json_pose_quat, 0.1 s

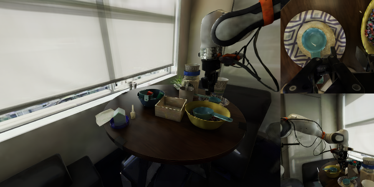R 532 -80 107, -10 -5 -99, 8 99 -6, 41. Camera 373 545 350, 69 -62 -38, -69 -72 -8
{"arm": {"position": [0.532, -0.080, 0.107], "rotation": [0.051, -0.044, -0.997, 0.026], "gripper": 0.041}}

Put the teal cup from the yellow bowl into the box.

{"arm": {"position": [0.504, -0.032, 0.120], "rotation": [0.019, -0.075, -0.997, 0.021], "gripper": 0.040}}
